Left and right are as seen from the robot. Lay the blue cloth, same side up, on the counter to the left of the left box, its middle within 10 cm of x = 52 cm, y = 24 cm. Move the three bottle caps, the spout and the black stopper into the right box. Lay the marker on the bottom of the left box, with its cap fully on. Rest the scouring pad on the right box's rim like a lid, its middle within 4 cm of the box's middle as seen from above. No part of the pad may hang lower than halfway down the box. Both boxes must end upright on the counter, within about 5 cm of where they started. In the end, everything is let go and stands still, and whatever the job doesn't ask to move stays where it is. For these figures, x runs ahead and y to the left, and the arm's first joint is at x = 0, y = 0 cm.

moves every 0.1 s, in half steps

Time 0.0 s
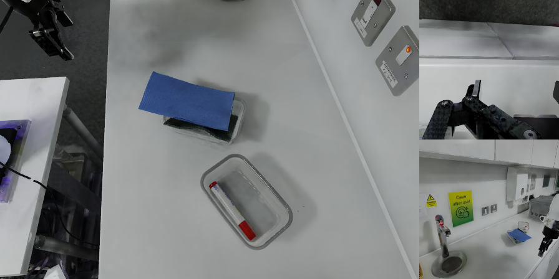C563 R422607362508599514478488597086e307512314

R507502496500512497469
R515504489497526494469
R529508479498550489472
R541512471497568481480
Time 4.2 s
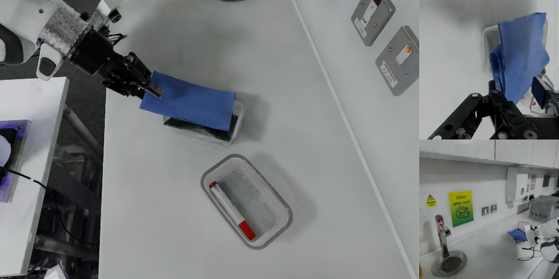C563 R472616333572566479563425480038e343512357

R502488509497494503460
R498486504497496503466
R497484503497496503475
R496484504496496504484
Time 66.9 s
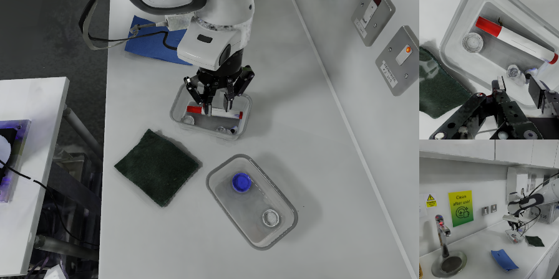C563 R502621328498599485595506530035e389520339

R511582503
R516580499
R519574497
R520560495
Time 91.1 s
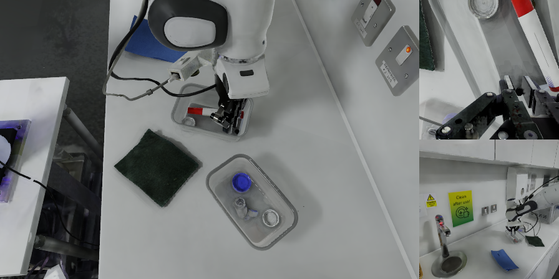C563 R510634325500599484554514583018e399527338

R514514498504468502500
R513512496504470502500
R512510495504472502500
R512508495504472502500
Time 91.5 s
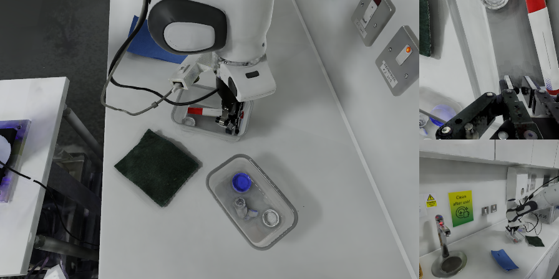C563 R511635325501599485543513589018e399527337

R510506493503472500500
R509506495501480501500
R504504496501488501500
R503504497501494501500
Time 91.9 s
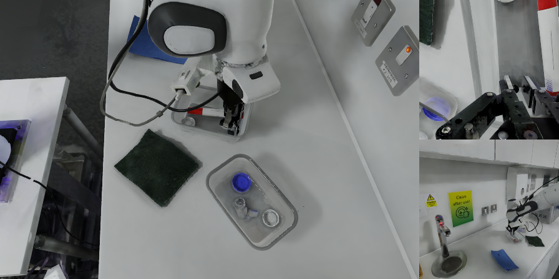C563 R512635325503599485533513594018e399527336

R504504496
R503502494503498500481
R503502494503498500481
R503502494503498500484
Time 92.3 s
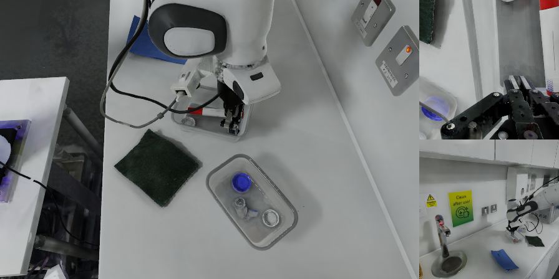C563 R512635324503599486531513594007e399527336

R503502497501500501493
R503502500500500500493
R501502501500500500493
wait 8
R503476500
R503450500
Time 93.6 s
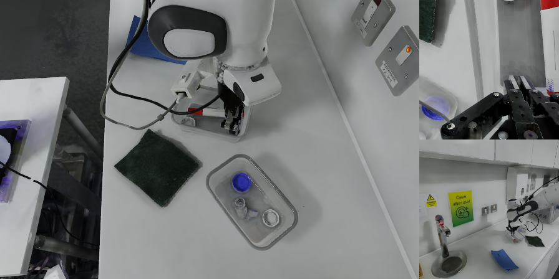C563 R513635324503599486531512594007e399526335

R503408497500492500493
R497372494500484503493
R504382442501472504493
R515410389501462504493
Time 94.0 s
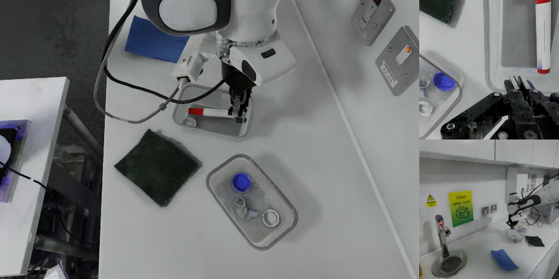C563 R515623324506599487524511596007e396524334

R523452341500456506493
R532482320500456506493
R537500326500456506493
R548508341501456504493
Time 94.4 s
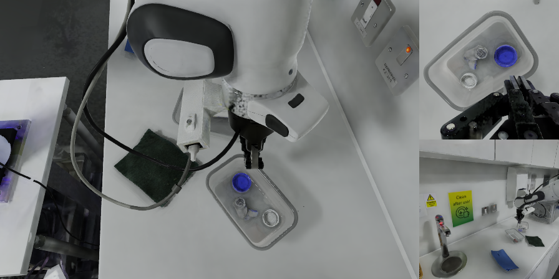C563 R518616293508599487499513599007e398524324

R544544393503460503493
R537578440503464503493
R531596483504474502493
R527598506503486500493
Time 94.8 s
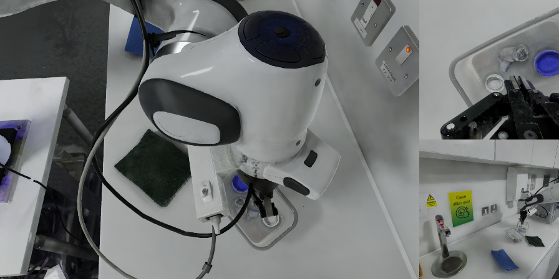C563 R521625281508599488482513597007e404530319

R522578510503494497493
R518558508
R511532503
R507514502
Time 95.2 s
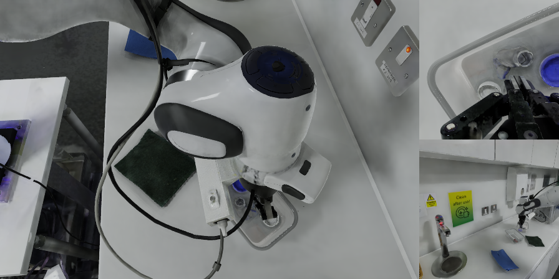C563 R523635282508599488480514597007e407533319

R506504503
R506500503
R504500502504500499514
R503500500503500500510
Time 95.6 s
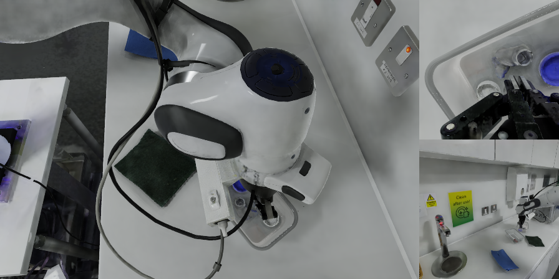C563 R523635283509599489480512597011e407534319

R501500499503500500509
hold
hold
hold
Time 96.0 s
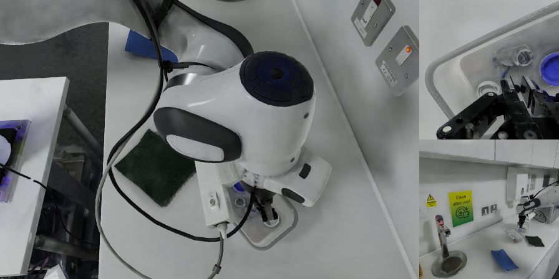C563 R523635282509599490480512597016e407534318

hold
hold
hold
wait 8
R500472500
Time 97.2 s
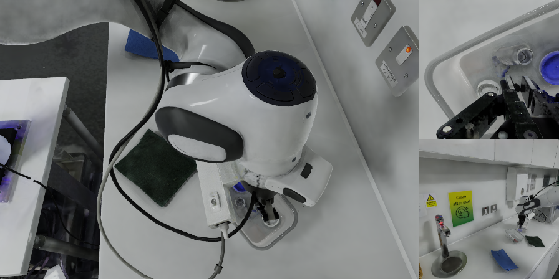C563 R523635283509599490480511597016e407534318

R500446500
R496406504491484505500
R490376509484468512500
R455396554473448521500
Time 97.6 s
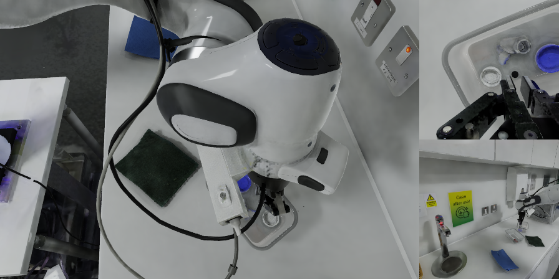C563 R524624283507599488470514594016e406532320

R427428598468434527500
R403468637466426534500
R383494657467424538500
R373504658470424541500
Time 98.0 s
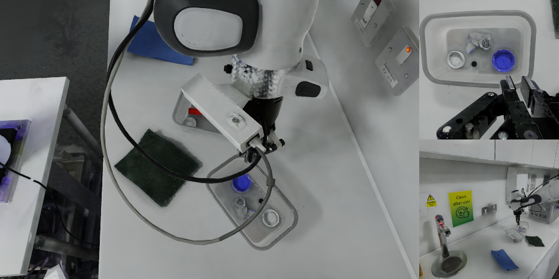C563 R514618304497596473436519575016e400527328

R369504653472422544500
R373500642475426544500
R379496631478430544500
R400494601481442536500
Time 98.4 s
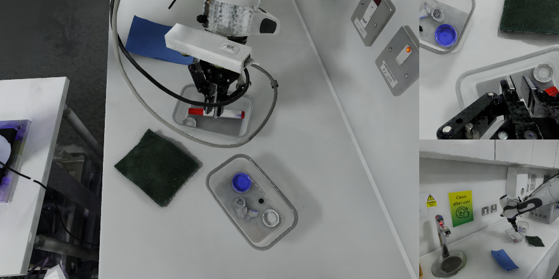C563 R498620328486590459411507545016e395523337

R420492575486454529500
R449492536491470517500
R469490507493482507500
R481488491496490501500
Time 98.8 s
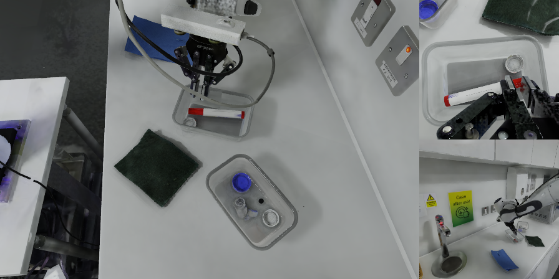C563 R492620336483587454405498532016e393523340

R484488488496494498500
R484488488496494498500
R485488489496496498500
R485492492
